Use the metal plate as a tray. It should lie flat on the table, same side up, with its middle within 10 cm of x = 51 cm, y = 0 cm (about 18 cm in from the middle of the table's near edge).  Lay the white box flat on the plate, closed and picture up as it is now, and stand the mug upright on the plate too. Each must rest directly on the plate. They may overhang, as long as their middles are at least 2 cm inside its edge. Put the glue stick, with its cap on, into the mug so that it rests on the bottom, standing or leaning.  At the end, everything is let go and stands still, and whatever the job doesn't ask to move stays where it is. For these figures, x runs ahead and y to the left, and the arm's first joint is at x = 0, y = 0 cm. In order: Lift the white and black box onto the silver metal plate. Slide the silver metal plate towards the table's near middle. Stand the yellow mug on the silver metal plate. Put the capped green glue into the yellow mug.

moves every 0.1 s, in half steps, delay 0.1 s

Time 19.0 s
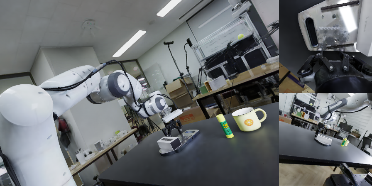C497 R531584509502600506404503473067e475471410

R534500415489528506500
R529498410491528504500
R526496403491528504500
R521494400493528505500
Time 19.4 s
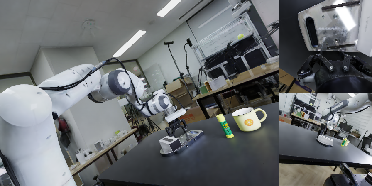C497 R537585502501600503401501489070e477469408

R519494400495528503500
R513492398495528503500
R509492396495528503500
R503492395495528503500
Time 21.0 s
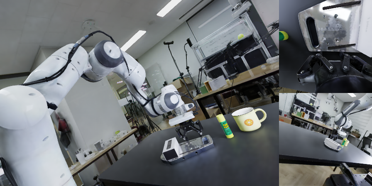C497 R547585465502600501410501543070e482446398

R459490414497520505500
R461490433497512505500
R463490450499506504500
R467490463
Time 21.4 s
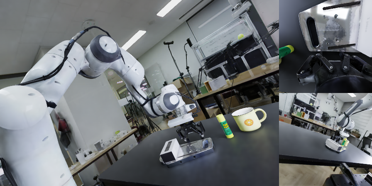C497 R545585456501600500416501554070e482442395

R468492467
R470492469
R470492469
R469494471
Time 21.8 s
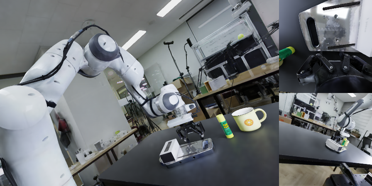C497 R545585455502600501416501554070e481441395

R471498474497500505500
R474506478
R480510486
R489510494
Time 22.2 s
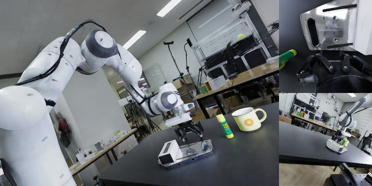C497 R543583452501600501417500555070e481437393

R496510499
R502508502
R504506503
R504506503
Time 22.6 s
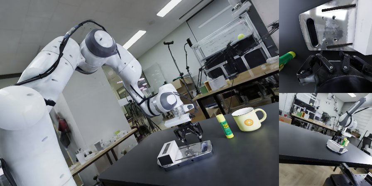C497 R541583451500600500417500555070e480437393

R504506503
R504506503
R504506503
R506506501
R506506501
R506504501
R505504503
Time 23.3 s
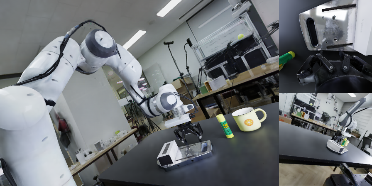C497 R540584451500600500416500555070e481437393

R505502503
R505500503
R505498503
R505496503
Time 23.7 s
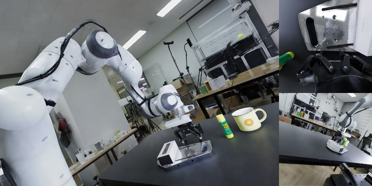C497 R540585451499600499416500554070e481438393

R505494503
R505494503
R505476503
R504460503
R508422500
R513386495500502498500
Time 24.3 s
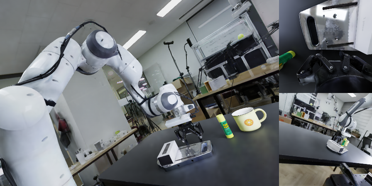C497 R542583452500600500416500555070e481437393

R542362484498504498494
R567352473498508498494
R596366461496510497490
R615386456497510495495
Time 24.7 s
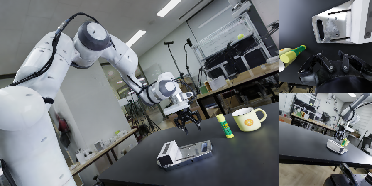C497 R549566451501600499418501557063e479430389

R629408457497510495491
R634424462497508495495
R639436469498508498490
R646446475499508496494
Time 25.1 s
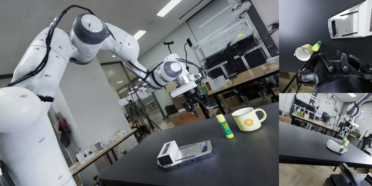C497 R568550442503600497422504562053e481428384

R647484479499508496490
R646520483499508496495
R609564496
R576594509
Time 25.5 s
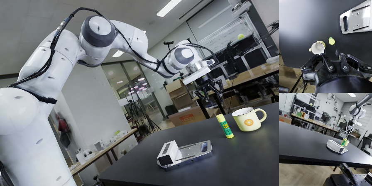C497 R589545435504600495425507566043e488436382

R543586521
R523564527
R517528528
R513504527
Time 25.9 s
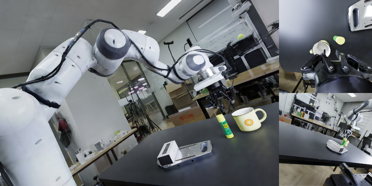C497 R595558434504600494426507567043e494448384

R509494524
R504492521
R502496519
R499500516
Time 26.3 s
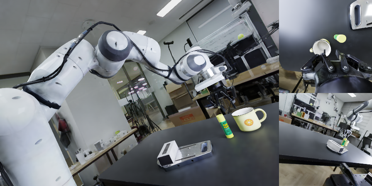C497 R596557435505600494426507567043e494450384

R497502514
R498504508
R499502504
hold
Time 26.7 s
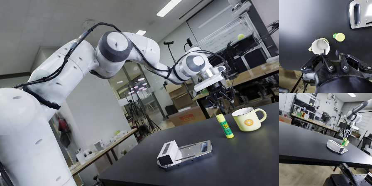C497 R596557437505600495425507566043e494451385

hold
hold
hold
hold
